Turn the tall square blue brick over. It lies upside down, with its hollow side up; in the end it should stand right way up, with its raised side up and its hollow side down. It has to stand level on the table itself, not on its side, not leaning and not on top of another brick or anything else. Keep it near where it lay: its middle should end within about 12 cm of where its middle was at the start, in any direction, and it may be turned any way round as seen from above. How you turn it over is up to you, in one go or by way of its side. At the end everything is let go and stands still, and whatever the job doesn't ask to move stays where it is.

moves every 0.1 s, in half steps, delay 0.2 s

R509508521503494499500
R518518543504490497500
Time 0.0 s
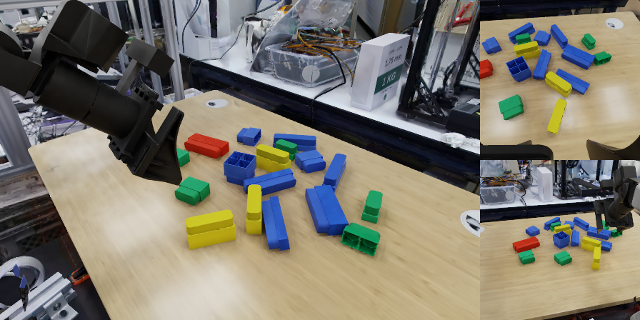C532 R469565350561568541556500417074

R523534564503484499500
R520558574498478504500
R520570574496478507500
R518576573495476506500
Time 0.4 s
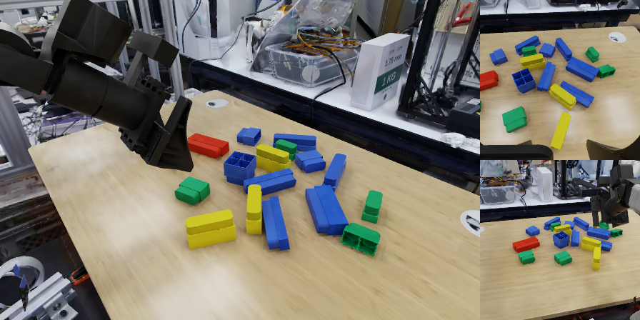C532 R474564357563562547559501419074

R518580573495476506500
R517582572495476506500
R515584571495474506500
R514582573495474506500
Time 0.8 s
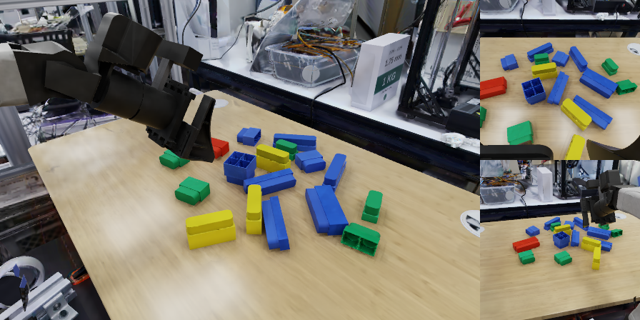C532 R480568370560558555567501426074

R514580573495474506500
R515574575495474504500
R519562580497474501500
R521552581501474498500
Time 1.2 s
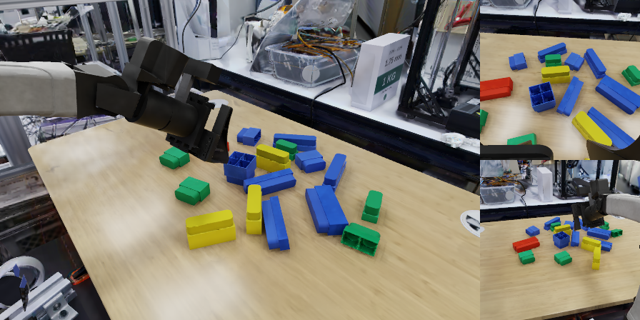C532 R484578381554558562574502433074

R521552581502474496500
R521556581502474496500
R518560577501474498500
R508552554499480502500
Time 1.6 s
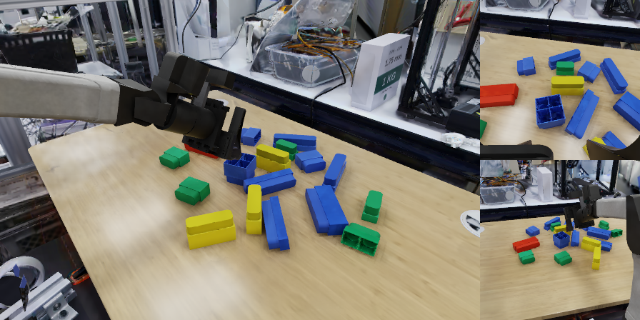C532 R489583394548554569581502442074

R505548546500482500500
R508542545501484498500
R509542548502484496500
R503548542498484499500
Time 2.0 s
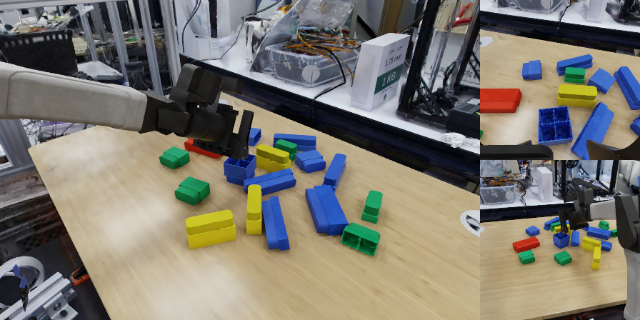C532 R493588404544549575586501449074

R498546530496486503500
R499544524497488501500
R500538522498490499500
R498540521497492501500
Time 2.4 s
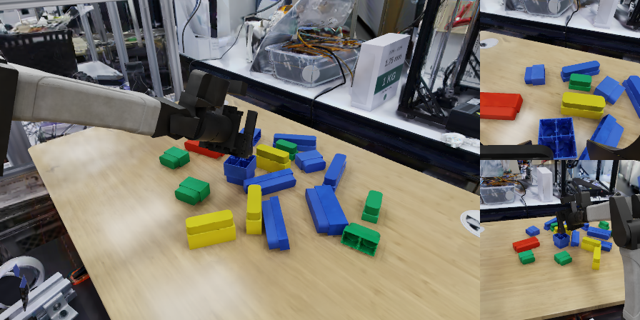C532 R495591408541548578588501453074

R496546521496492503500
R496546521496492503500
R495546518496492503500
R497544514496492503500
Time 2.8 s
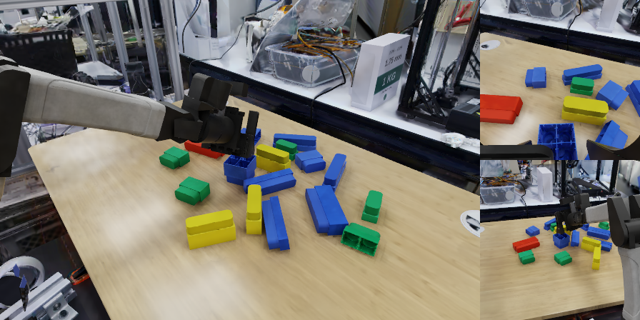C532 R496592410540546579589500455074

R494538511496494503500
R493536510495494502500
R494534508495496502500
R494536508494496503500
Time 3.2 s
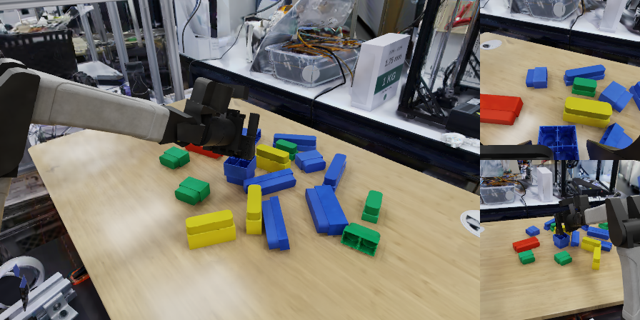C532 R496593411539545580590500456074

R495536506494496503500
R493532505494496503500
R495520502
R497506501
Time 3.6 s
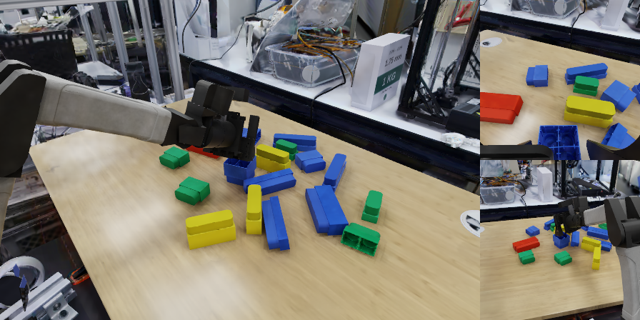C532 R496596412538546580590500457074

hold
hold
hold
hold
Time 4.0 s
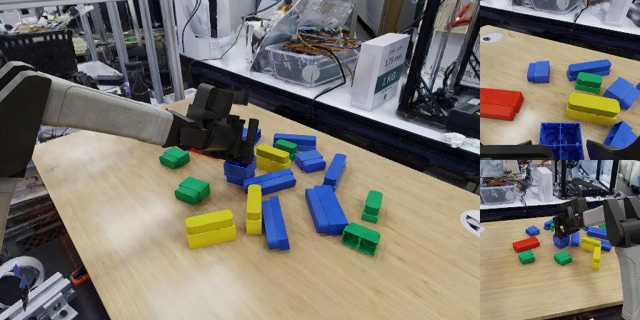C532 R495598412537547580591500458074

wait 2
R505504496
R509506491500502500500
R513508489500504500500
R512512490
R509516491499504502500
R507518490
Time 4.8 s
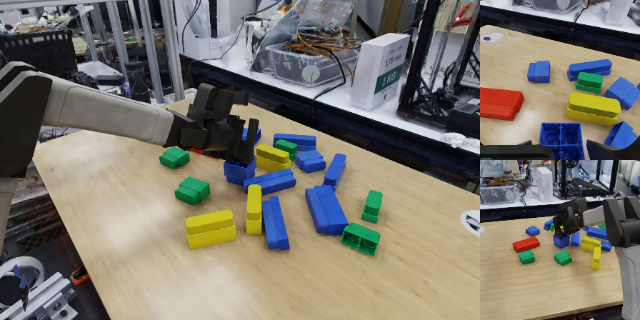C532 R495598412536547580591500459074

R507520490
R507522490498504504500
R507522490
R502524492497502505500
